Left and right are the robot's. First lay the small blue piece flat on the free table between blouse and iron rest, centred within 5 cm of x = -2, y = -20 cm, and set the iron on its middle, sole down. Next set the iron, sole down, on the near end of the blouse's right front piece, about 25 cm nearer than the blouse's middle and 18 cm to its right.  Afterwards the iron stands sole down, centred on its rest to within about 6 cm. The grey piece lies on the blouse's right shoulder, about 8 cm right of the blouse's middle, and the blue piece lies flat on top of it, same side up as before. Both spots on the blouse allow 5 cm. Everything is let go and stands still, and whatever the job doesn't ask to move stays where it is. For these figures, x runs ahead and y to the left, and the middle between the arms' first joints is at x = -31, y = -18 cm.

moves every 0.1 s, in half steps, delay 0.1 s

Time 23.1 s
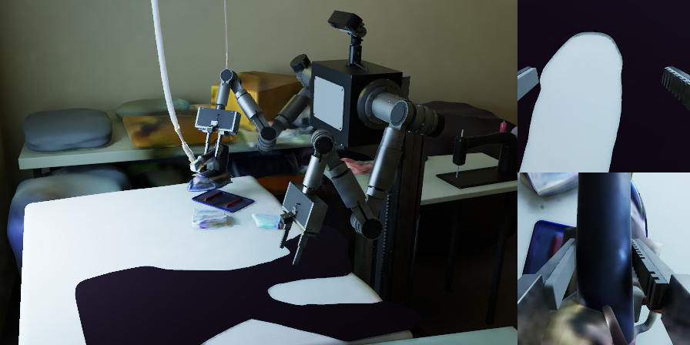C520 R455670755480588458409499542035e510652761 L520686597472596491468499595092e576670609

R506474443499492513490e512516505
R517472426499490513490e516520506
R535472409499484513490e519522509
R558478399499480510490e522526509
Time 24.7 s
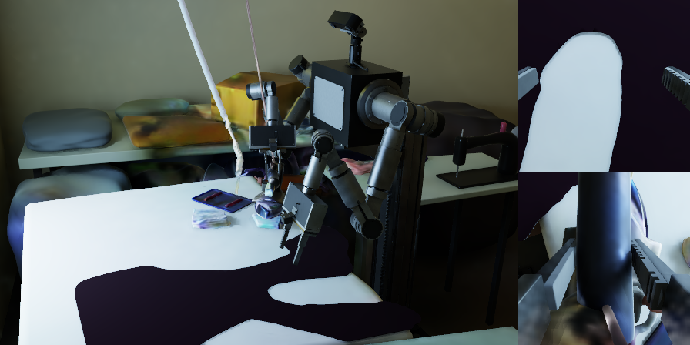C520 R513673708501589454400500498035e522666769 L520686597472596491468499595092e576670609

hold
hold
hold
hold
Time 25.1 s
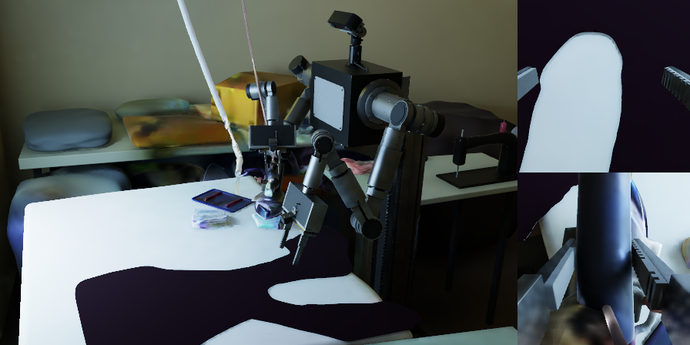C520 R512673708501589454400500498035e522667769 L520686597472596491468499595092e576670609

hold
R501512499
R501524499
R500528500
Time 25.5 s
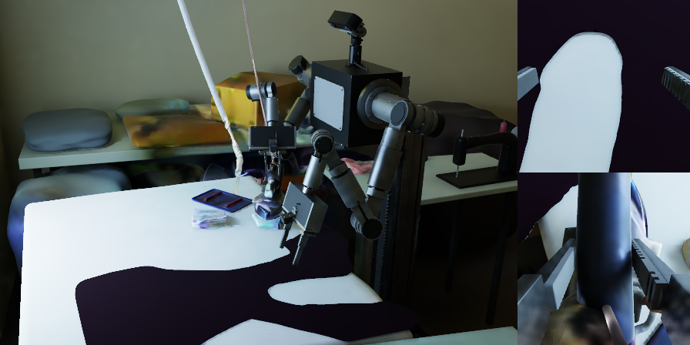C520 R513675708501589454400500498035e523668771 L520686597472596491468499595092e576670609

R500530500
R500530500
R500526500
R499518499
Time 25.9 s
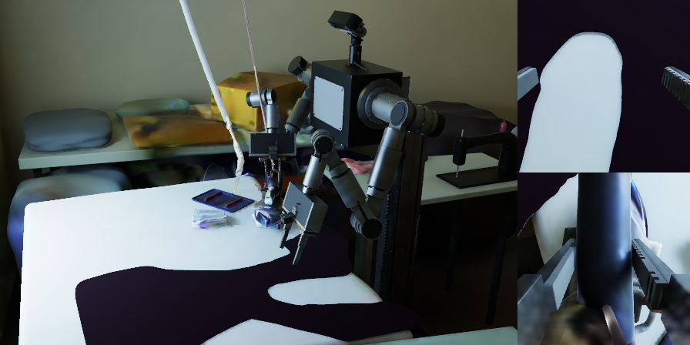C520 R513681707501589454400500498035e526671774 L520686597472596491468499595092e576670609

R500512497
R500512497
R501512496
R501512496
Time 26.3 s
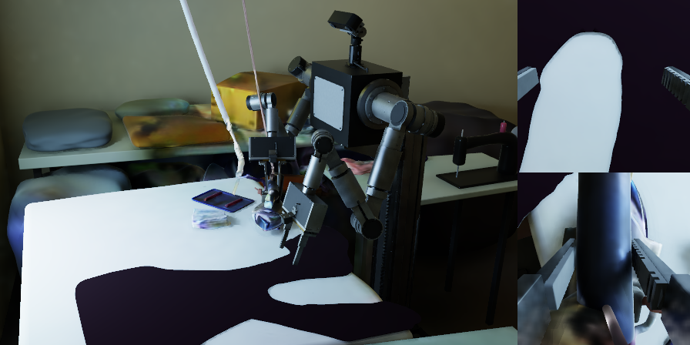C520 R512683706501589453400500499035e527672776 L520686597472596491468499595092e576670609

R500512497
R500508500
R501504501
R501502501501500499514
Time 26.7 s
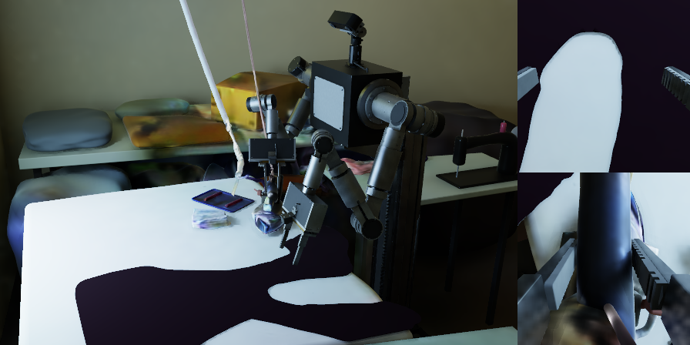C520 R512684705500588453400499499035e527673777 L520686597472596491468499595092e576670609

R500502503501500499513
R500504503500500500511
hold
hold
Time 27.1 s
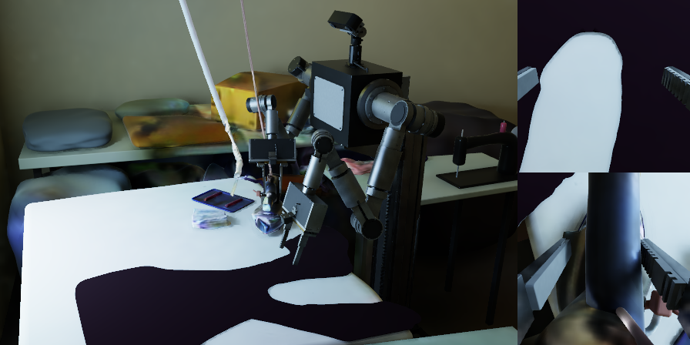C520 R512684705501588453400500498048e528673777 L520686597472596491468499595092e576670609

hold
R500504500
R500510500
R500508500
hold
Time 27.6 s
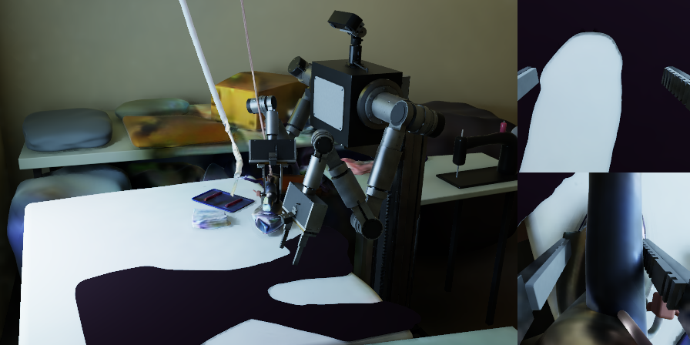C520 R512685705501588452400500498048e528673778 L520686597472596491468499595092e576670609

hold
hold
R501500501500500500460
R500500500500500500460
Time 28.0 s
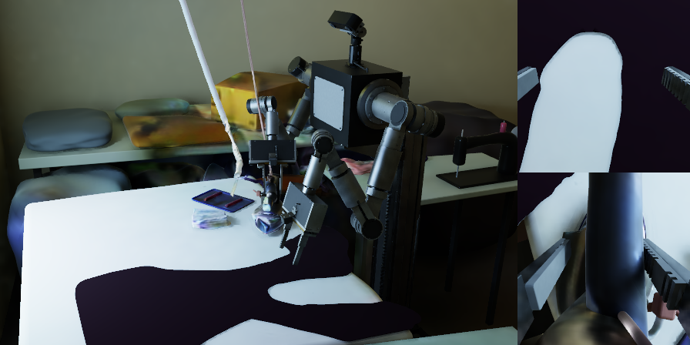C520 R512685705500588452400499498038e528673778 L520686597472596491468499595092e576670609

R500500500500500500462
R501500501501498499465
R501500501501500499465
R500500500500500500465
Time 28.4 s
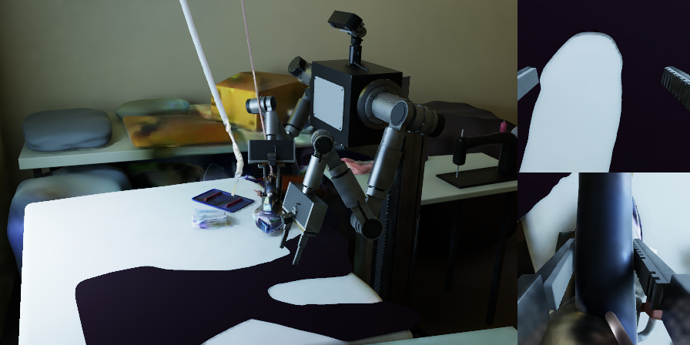C520 R512685705500588452400500499035e528673778 L520686597472596491468499595092e576670609

R500494500
R500488500
R500484500
R500482500
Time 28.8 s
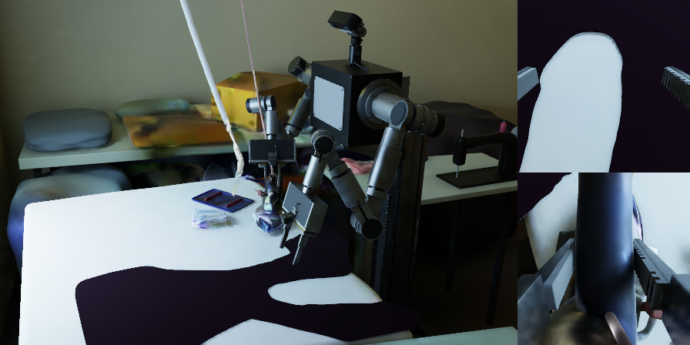C520 R513685707502589454400501498035e527673777 L520686597472596491468499595092e576670609

R499478499
R498470496
R498468496
R498468496
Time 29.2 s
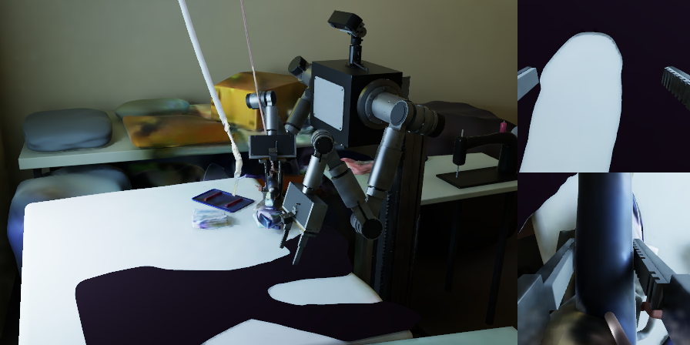C520 R513680707502589455400501498035e525670773 L520686597472596491468499595092e576670609

R498468496
R497468494
R497478497
R497490497
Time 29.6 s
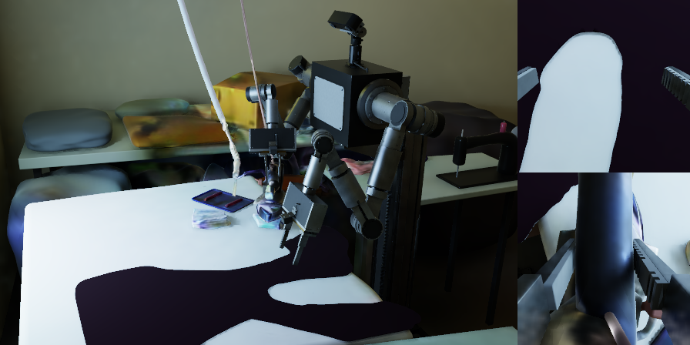C520 R513675707501589454400500498035e523667770 L520686597472596491468499595092e576670609

R500496497
R498496496
R498496496
R500498497
R497498497
R499498499
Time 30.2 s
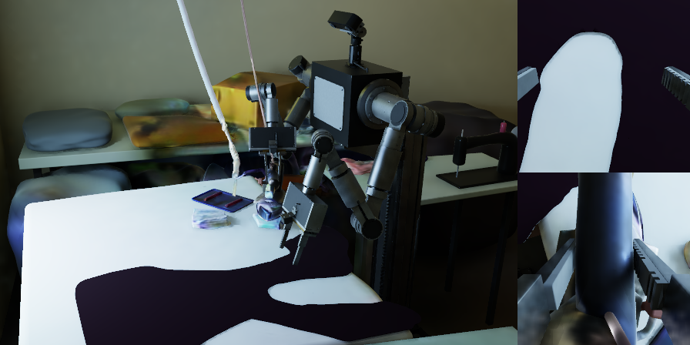C520 R512674706501589454400501498035e523667769 L520686597472596491468499595092e576670609

hold
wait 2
R502498489500498500490e496496496
R510492460497492503490e490488488
R523484428494484503490e481478477
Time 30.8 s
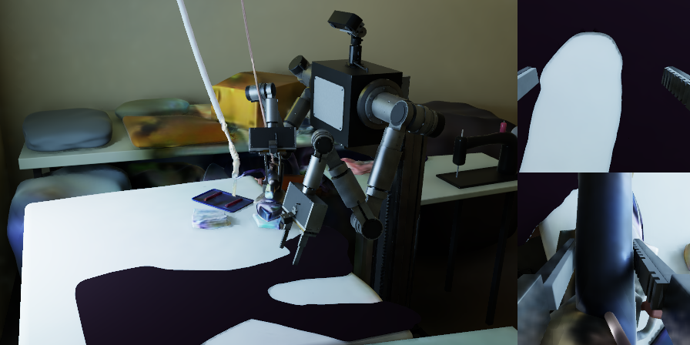C520 R513674703502589454400500495035e521665768 L520686597472596491468499595092e576670609

R536484402496480502490e475466468
R548488386496478502490e469456463
R555496385497480500490e467452462
R556508392500484500490e469448460
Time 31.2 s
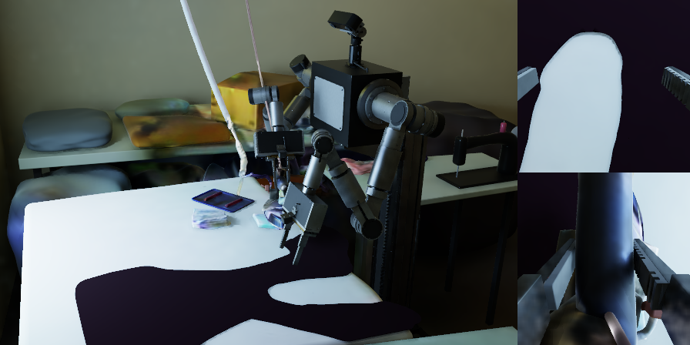C520 R523672680509587452402499481035e516657761 L520686597472596491468499595092e576670609

R548518403503488500490e473446461
R535524418506494500490e477448466
R520526437e482456472
R509520454503502500490e487468482
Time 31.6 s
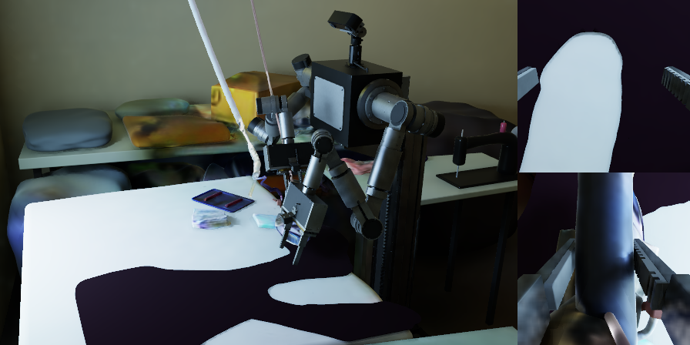C520 R530677662511589455403500476035e511648754 L520686597472596491468499595092e576670609

R502512474e494480489
R500504489e498492496
hold
hold
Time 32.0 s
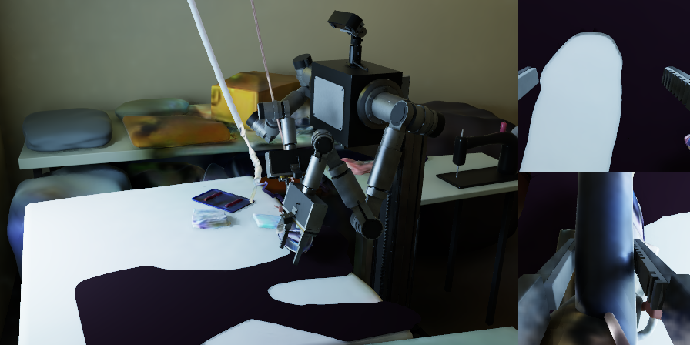C520 R531679659511589456403500477035e510644752 L520686597472596491468499595092e576670609

hold
hold
R500512500
R500524500
R500530500
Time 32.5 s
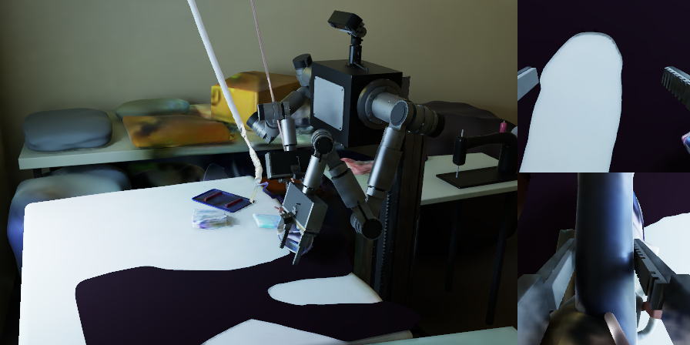C520 R531681659511589456403500477035e511646753 L520686597472596491468499595092e576670609

R501520499e528524502
R500512497e534522499
R503512497
R503512497
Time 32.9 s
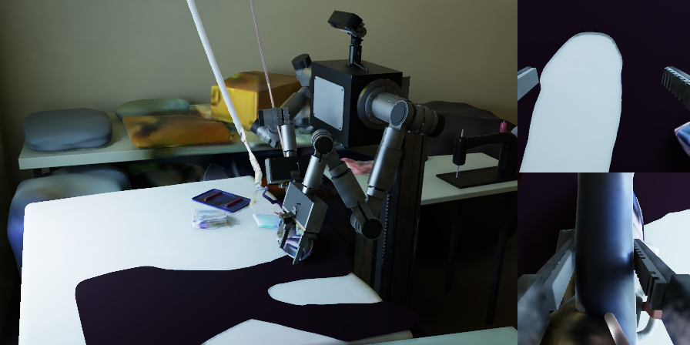C520 R531685658511589456403500477035e514649753 L520686597472596491468499595092e576670609

R501512496
R501512496
R501512496e520512499
R501506499e520510499
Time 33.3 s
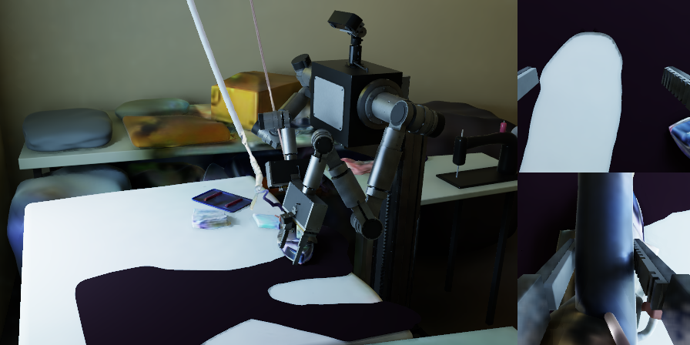C520 R531687657511589455403500477035e516650753 L520686597472596491468499595092e576670609

hold
R500502500500502500514
R500502500500502500513
R501502501500500500510
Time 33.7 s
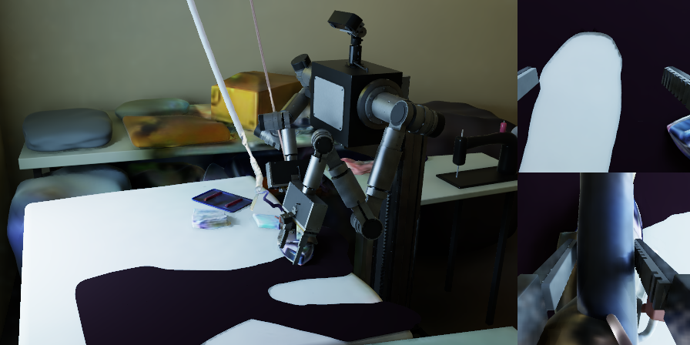C520 R531686656511588454403500477048e518651753 L520686597472596491468499595092e576670609

R499504504
hold
hold
R500506500
R500510500
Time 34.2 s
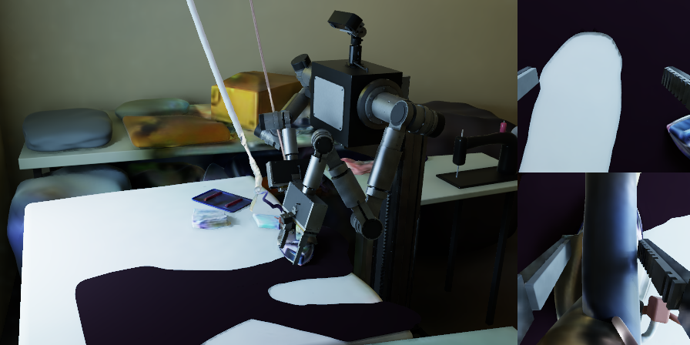C520 R532686656511588454403500477048e518651753 L520686597472596491468499595092e576670609

R500508500
hold
hold
hold
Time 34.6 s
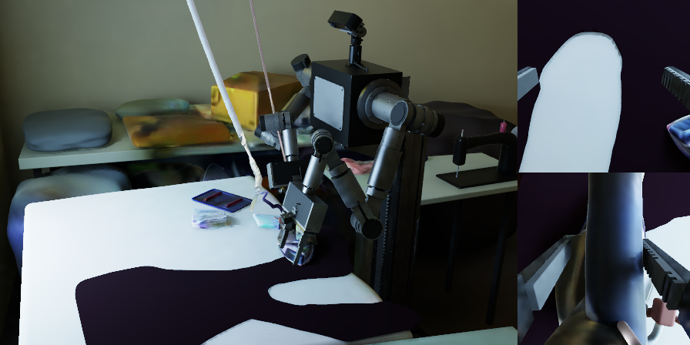C520 R532687656511588454403500477048e518651753 L520686597472596491468499595092e576670609

R499500501500500500460
R499500501500500500460
R501500501500500500463
R501500501500500500465
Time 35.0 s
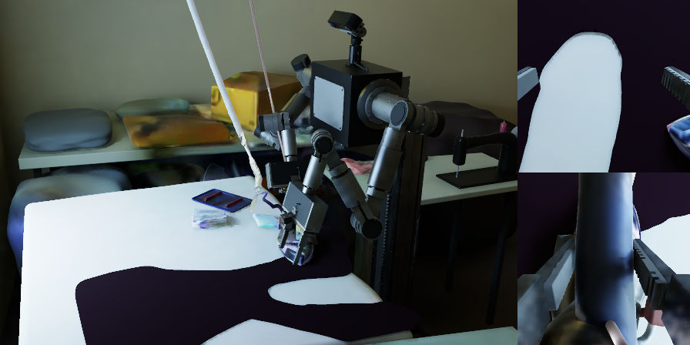C520 R531687656510588453403499477035e518652754 L520686597472596491468499595092e576670609

R500500500500500500465
R500500500500500500465
R500494500
R500488500
R500484500
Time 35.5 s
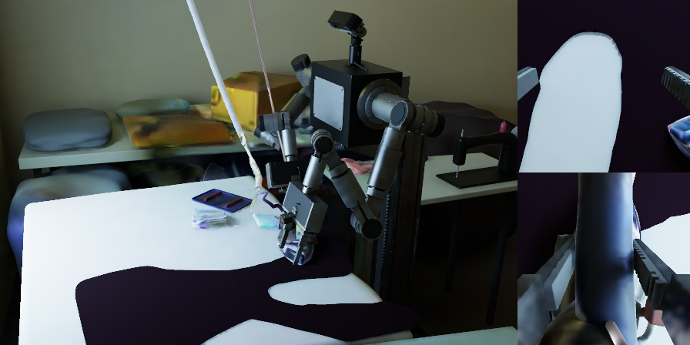C520 R531687657510588454403500477035e518651753 L520686597472596491468499595092e576670609

R500482500
R500476497e511492488
R500468494e514490485
R501468496
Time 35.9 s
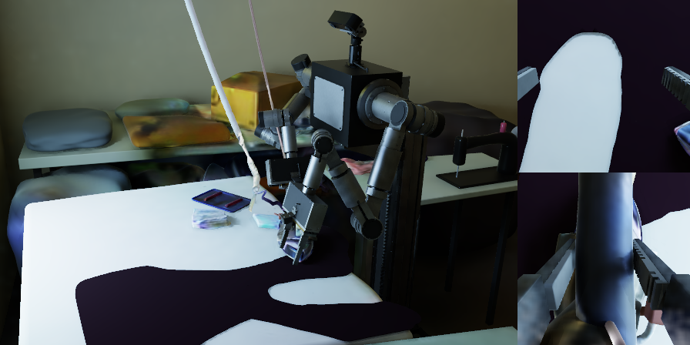C520 R531683658510589456403500477035e518650752 L520686597472596491468499595092e576670609

R501468496
R500466494
R501468496
R500468497
